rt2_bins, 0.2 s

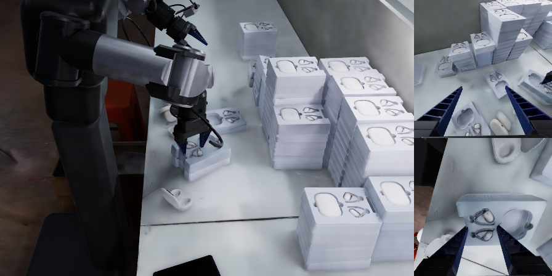R 287 -38 73, -7 5 -100, 86 51 -4, 64. L 343 312 269, 79 -23 -57, -28 -96 -1, 103. Camera 266 -1056 935, 5 78 -62, 100 -7 0

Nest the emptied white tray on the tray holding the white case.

0 127 128 124 125 121 129 123 128 128 128 128 128 128 0
